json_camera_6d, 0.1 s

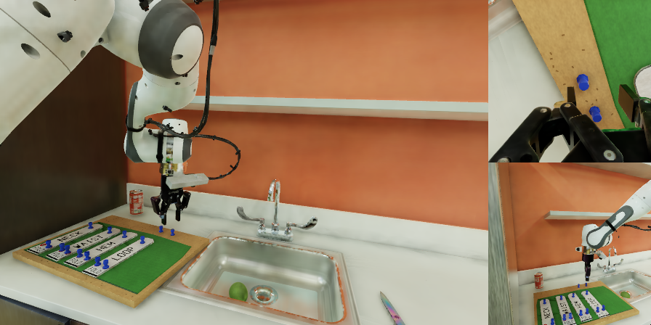R -254 200 830, -8 98 18, -69 7 -72, 45. Camera 532, 5 -99 -16
{"arm": {"position": [-0.254, 0.200, 0.830], "rotation": [0.722, 0.186, -0.667, -0.687, 0.075, -0.723], "gripper": 0.045}}

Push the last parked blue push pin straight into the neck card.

{"arm": {"position": [-0.252, 0.221, 0.842], "rotation": [0.724, 0.140, -0.675, -0.688, 0.078, -0.722], "gripper": 0.046}}
